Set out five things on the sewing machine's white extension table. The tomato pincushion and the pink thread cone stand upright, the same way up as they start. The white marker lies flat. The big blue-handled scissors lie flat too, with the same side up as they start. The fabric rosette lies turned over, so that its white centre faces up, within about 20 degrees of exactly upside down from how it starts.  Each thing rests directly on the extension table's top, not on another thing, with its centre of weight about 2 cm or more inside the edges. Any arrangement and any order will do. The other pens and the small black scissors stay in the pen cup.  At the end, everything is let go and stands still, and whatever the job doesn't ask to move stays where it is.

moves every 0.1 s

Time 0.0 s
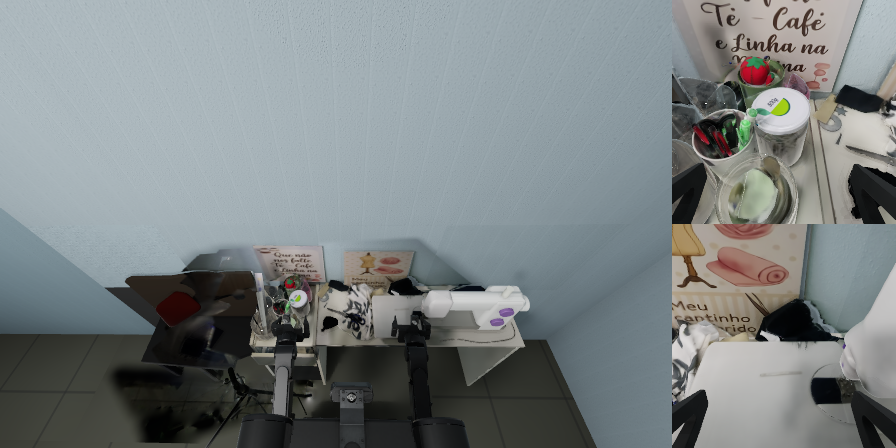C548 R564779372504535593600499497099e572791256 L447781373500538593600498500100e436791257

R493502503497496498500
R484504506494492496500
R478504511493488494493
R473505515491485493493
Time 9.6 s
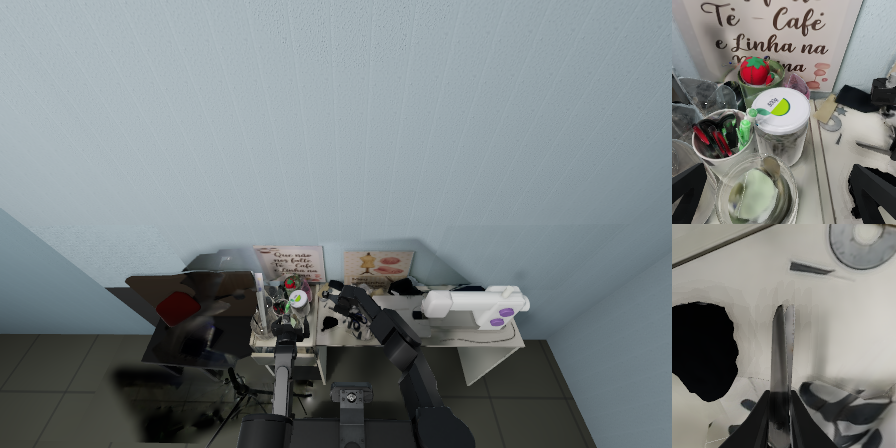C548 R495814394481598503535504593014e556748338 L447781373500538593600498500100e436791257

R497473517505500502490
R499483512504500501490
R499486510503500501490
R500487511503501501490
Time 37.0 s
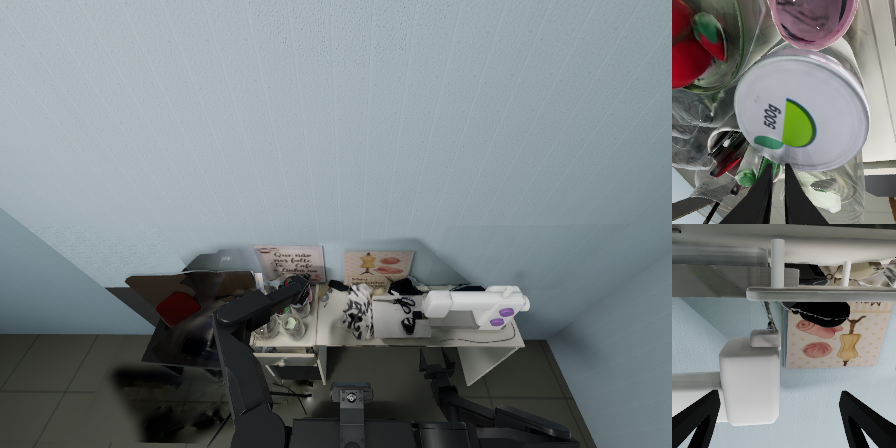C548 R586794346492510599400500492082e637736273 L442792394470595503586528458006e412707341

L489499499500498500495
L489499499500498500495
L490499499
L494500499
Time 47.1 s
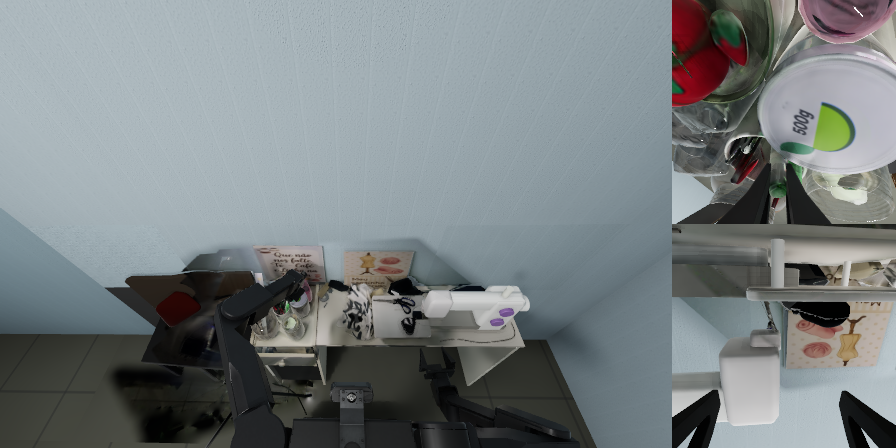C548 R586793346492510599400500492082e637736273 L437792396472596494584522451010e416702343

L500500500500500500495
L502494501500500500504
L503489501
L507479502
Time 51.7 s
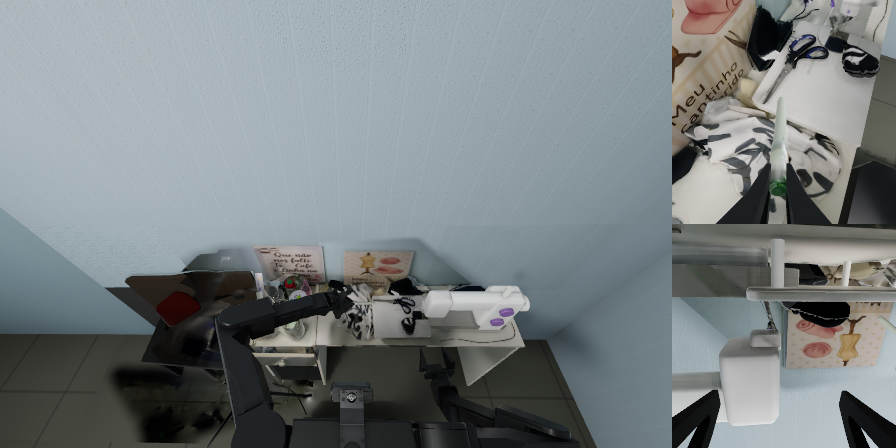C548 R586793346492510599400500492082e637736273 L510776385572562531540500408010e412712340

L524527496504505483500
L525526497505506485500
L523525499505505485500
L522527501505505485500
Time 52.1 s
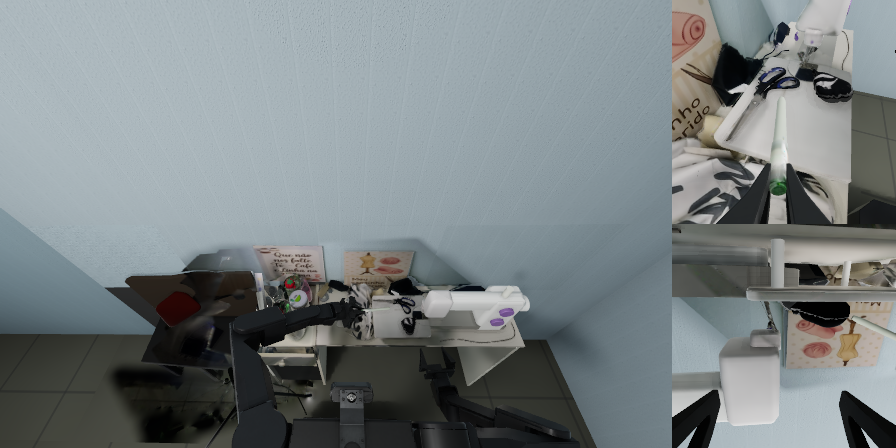C548 R586793346492510599400500492082e637736273 L523786380590536524527498404010e420728341

L521529500505505486500
L511520505503501493500
L505520506501499495500
L504519505503500491500
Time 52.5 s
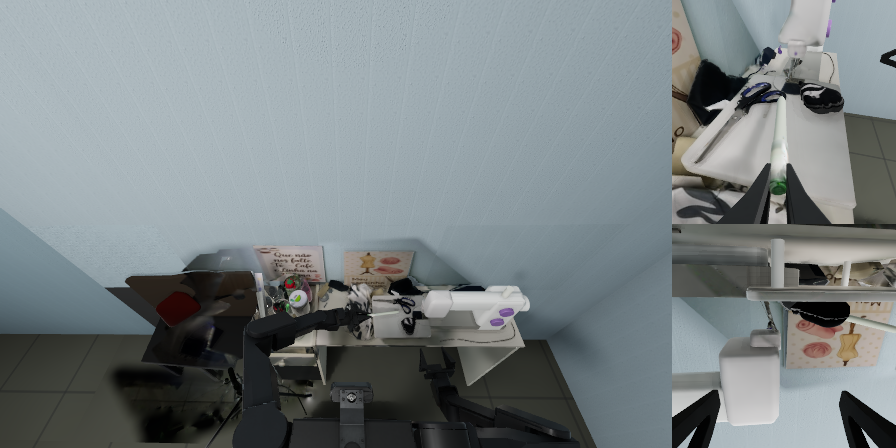C548 R586793346492510599400500492082e637736273 L529793380596519521522500402010e428737340

L507522505503500492500e520524495
L506522500500500496500
L501515505500498496500
L499510507501498496500
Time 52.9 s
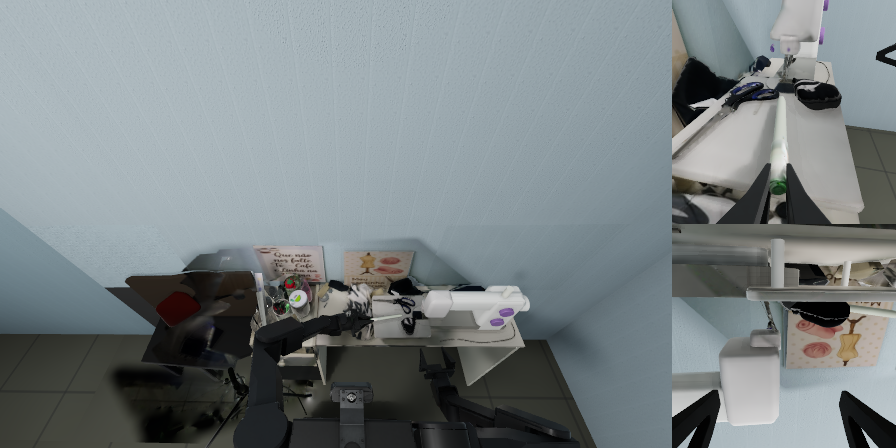C548 R586793346492510599400500492082e637736273 L531800378597511520520499402010e435744339

L499510507
L499510504501499498500
L500511501
L499513502500499499500
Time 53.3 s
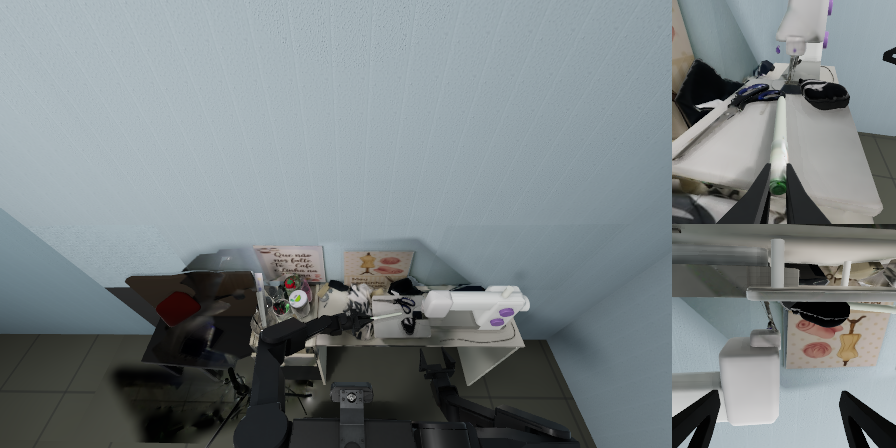C548 R586793346492510599400500492082e637736273 L532802380598507520520500402010e438746339

L499510502500499498500
L499509502
L498507500
L499504500
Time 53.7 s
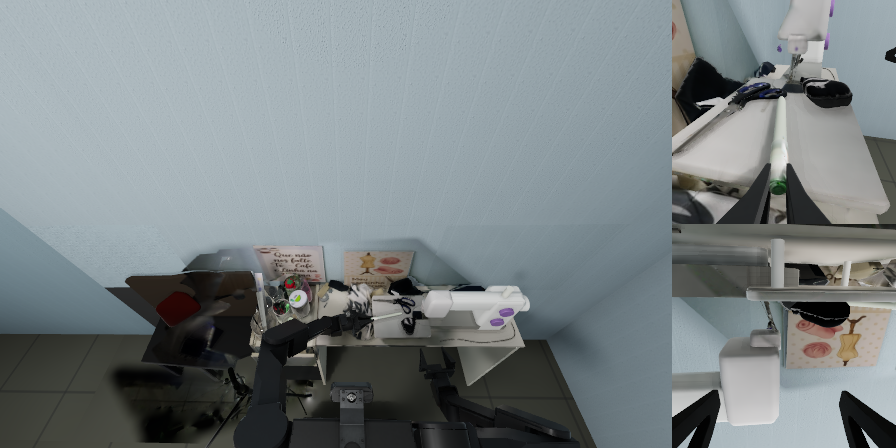C548 R586793346492510599400500492082e637736273 L532804380598505521521500402010e440747338

L499504500
L498504500
L499503500
L499503500
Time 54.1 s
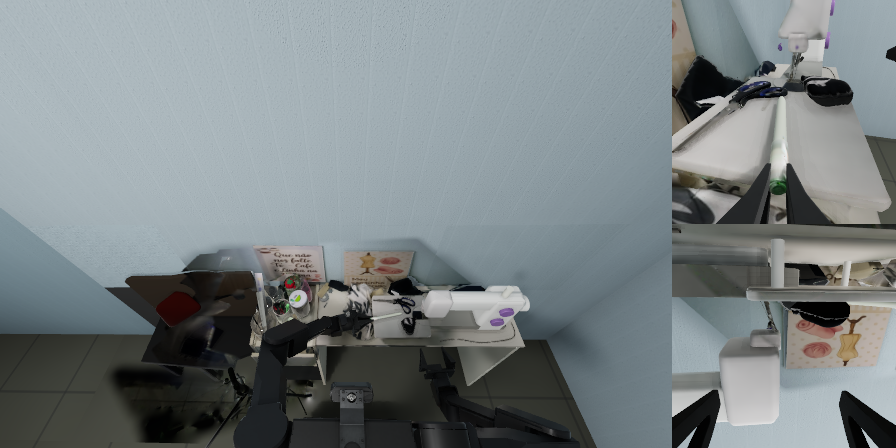C548 R586793346492510599400500492082e637736273 L532804380598506521521500402010e440747338

hold
hold
hold
hold
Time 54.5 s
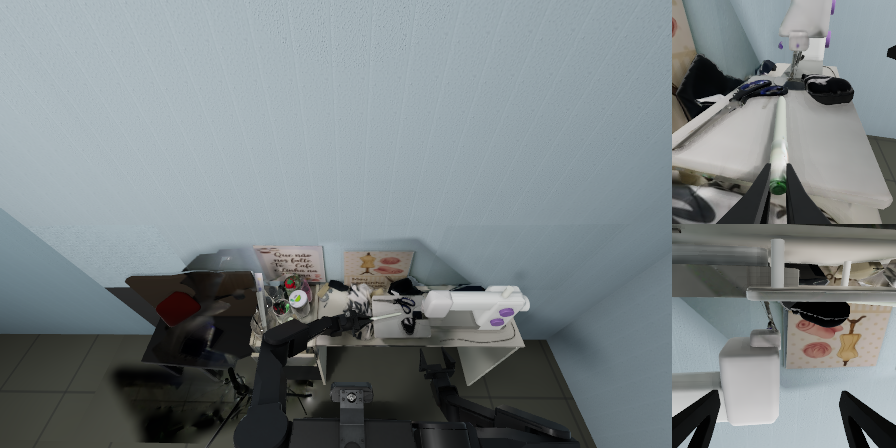C548 R586793346492510599400500492082e637736273 L532805380598506521521500402010e440747338

L500500500501500500522
L500500500501500500522
L500500499500500500515
hold
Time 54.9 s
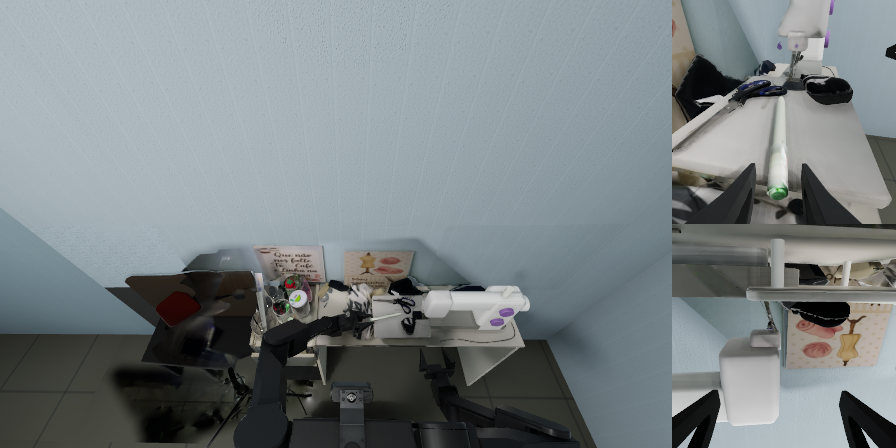C548 R586793346492510599400500492082e637736273 L532805380598506521521500402031e440747338

hold
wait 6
L496489499
L492478499
L477466502498495502505
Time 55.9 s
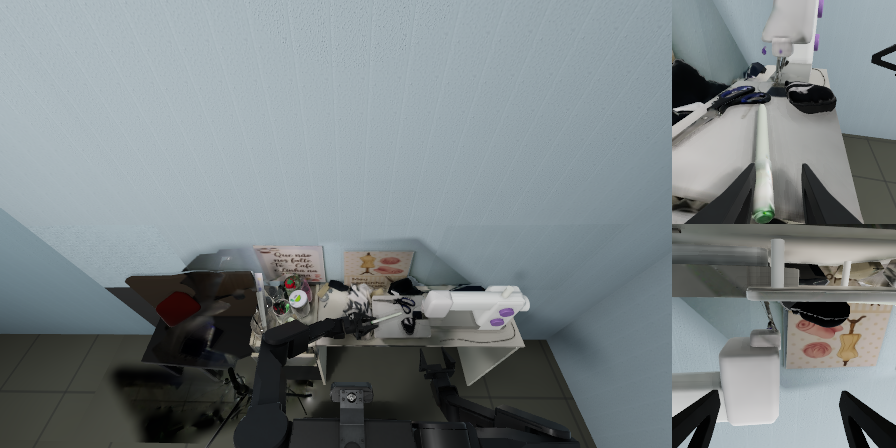C548 R586793346492510599400500492082e637736273 L536803376598506518518499402031e440747338

L453465516498487507505
L443465520499484508508
L451469514497484507506
L472478503498491503500e465494486
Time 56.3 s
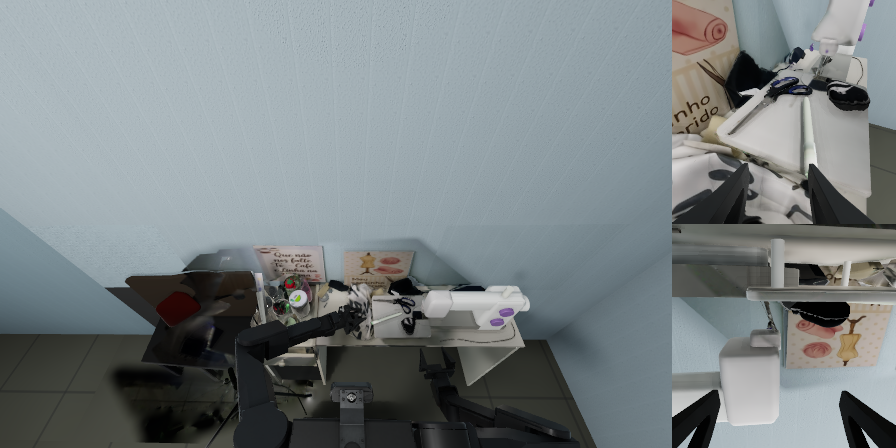C548 R586793346492510599400500492082e637736273 L521792381590520537539497408040e418741335

L470479504499491504507e467494485
L459480513497484508507
L461487507498489505500
L463485507498490504505
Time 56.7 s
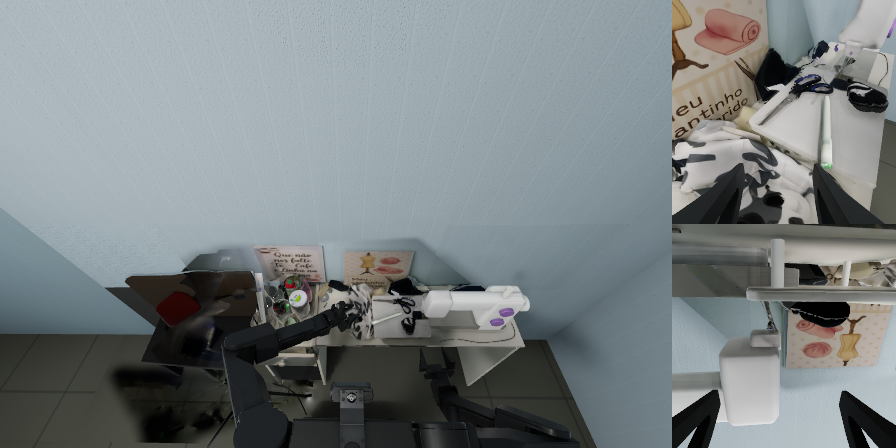C548 R586793346492510599400500492082e637736273 L513787383582530549552498415048e410738331

L460484512496485508505
L464483510499489505500
L463484510498488504500
L457483515495483506500
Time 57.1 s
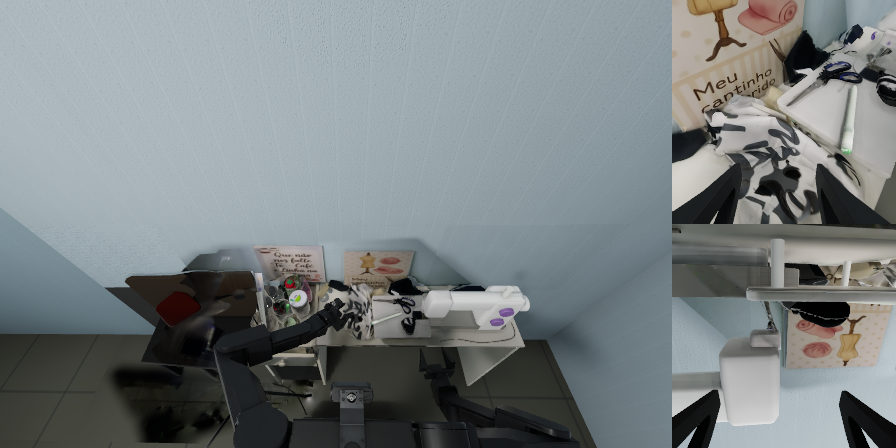C548 R586793346492510599400500492082e637736273 L504785384569541559566496425051e405737329

L463482512499489504500
L462482514499489503500e479492487
L455486516495483505500e480494486
L461486514498487503500
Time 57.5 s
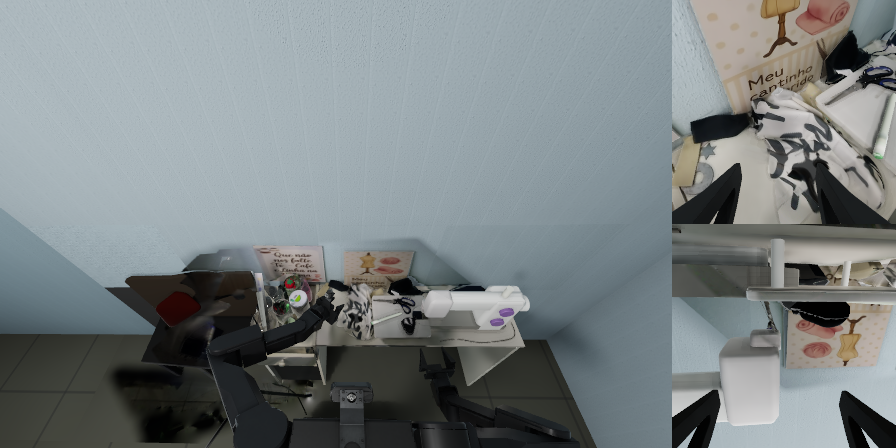C548 R586793346492510599400500492082e637736273 L495780389558547567577497436051e401735326

L462493509497488503500
L454493512494483505500
L462490510497488503500
L461488511497488503500
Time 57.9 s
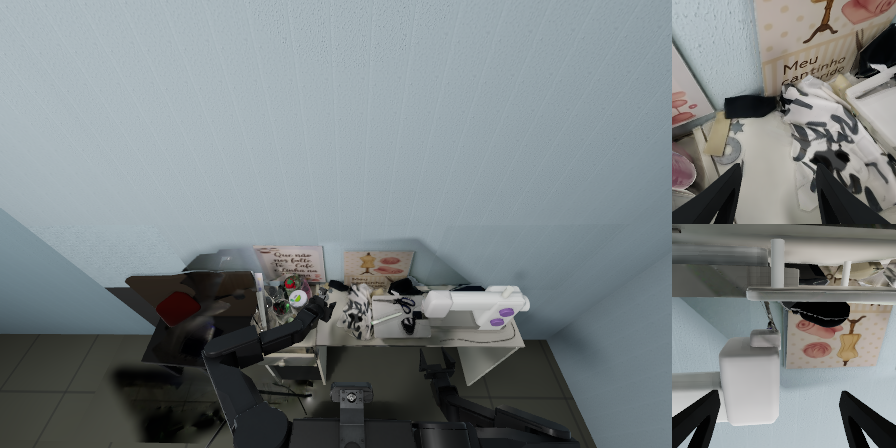C548 R586793346492510599400500492082e637736273 L485780390545554571586496449051e398733325

L454488514494483505500
L462484514499488504500
L462483515500488503500
L453489514495483505500
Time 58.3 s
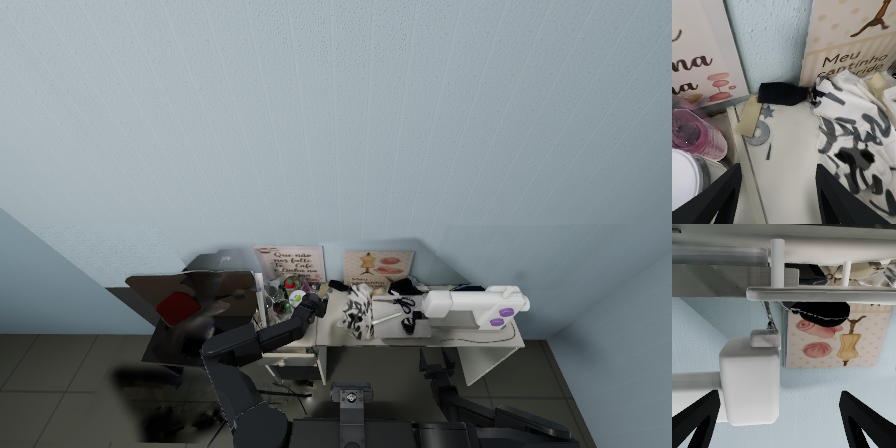C548 R586793346492510599400500492082e637736273 L475779393528564572594497466051e397731325

L459488514497487503500
L459486519500488502507e488494492
L449495520497484503507e489497491
L448496521498484503500
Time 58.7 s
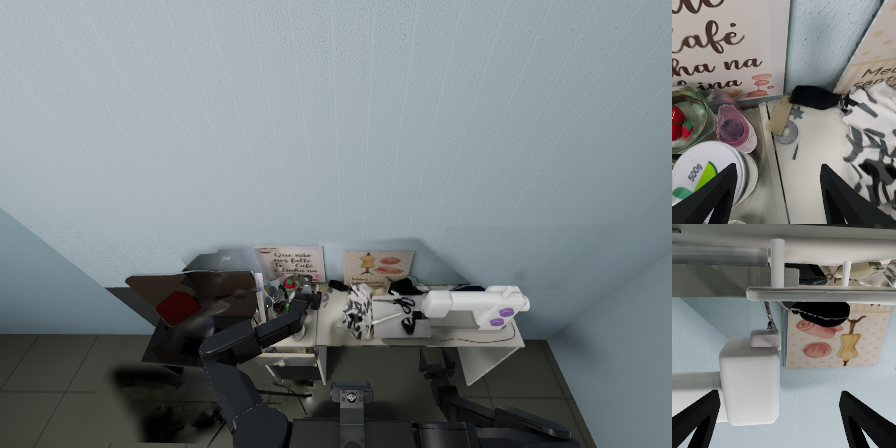C548 R586793346492510599400500492082e637736273 L466775398517567572598497480057e396729325

L449503519497485503507
L447503521497484502507
L444502523497484502500
L455500517498488502500
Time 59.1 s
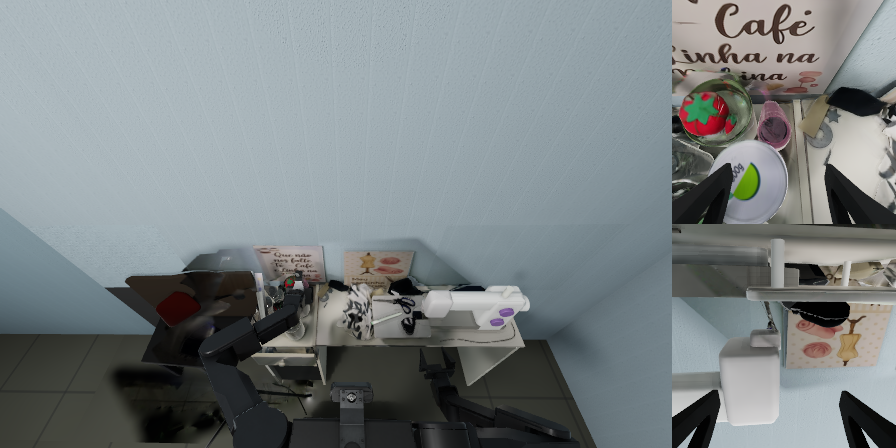C548 R586793346492510599400500492082e637736273 L454780404505572569600498495063e396729325

L460499515499489502506
L463497515499490501506
L464495515500490501500
L469494513500492501500
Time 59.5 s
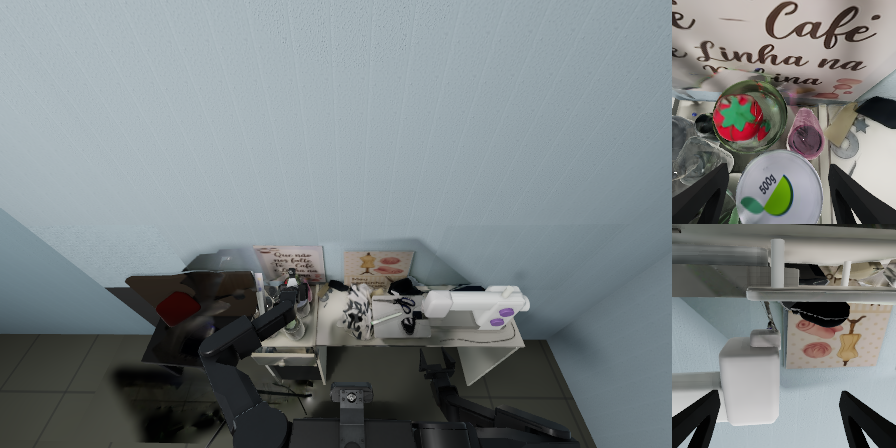C548 R586793346492510599400500492082e637736273 L446782407498574567600499504068e396729325

L474494511500493501500
L476494511501494501500
L480493510501495500500
L480494508500495500500
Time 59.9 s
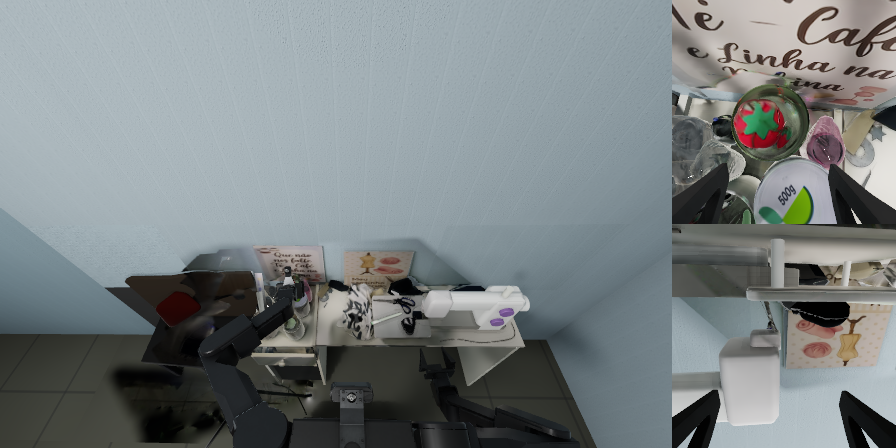C548 R586793346492510599400500492082e637736273 L442783409494575566600500509068e396729325

L481493509501495500500
L481493509501495500500e498500498
L484493507501496500500
L489494506501497500500
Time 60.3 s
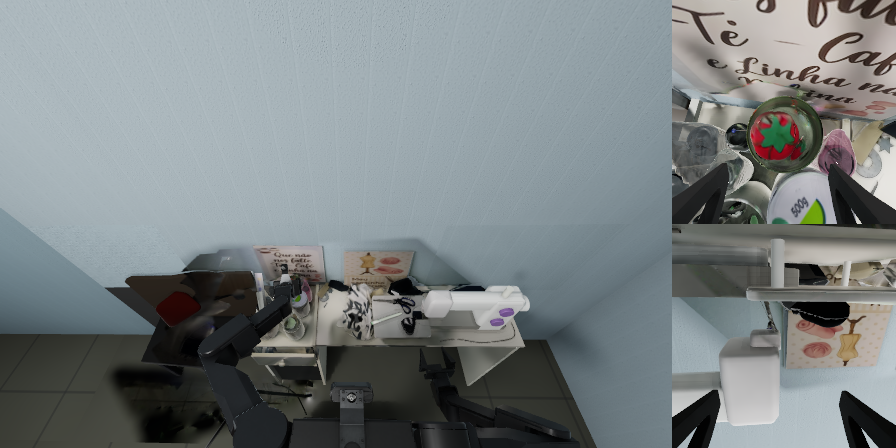C548 R586793346492510599400500492082e637736273 L438781411492575566599500512068e396729325

L492496503
L493496503
L494496503
L494496503
L494496503
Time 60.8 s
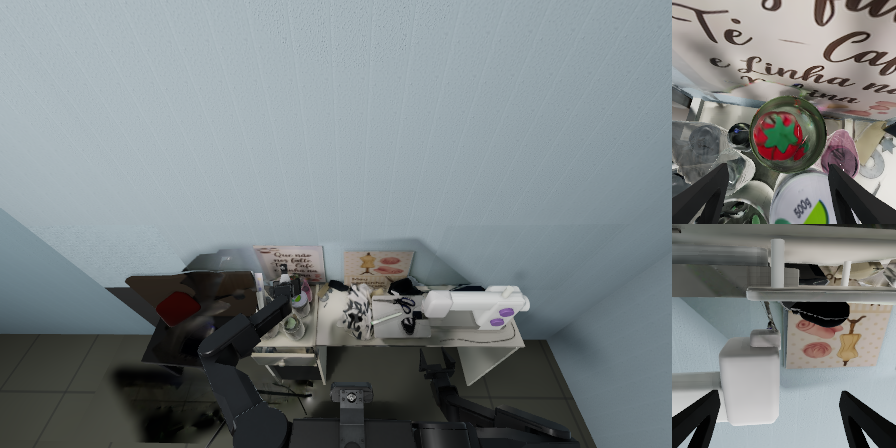C548 R586793346492510599400500492082e637736273 L438781411491575566599500513068e396729325

L495497502
L496498501
L497499500
L497499500
L498500500
hold
L498505505
L498510510
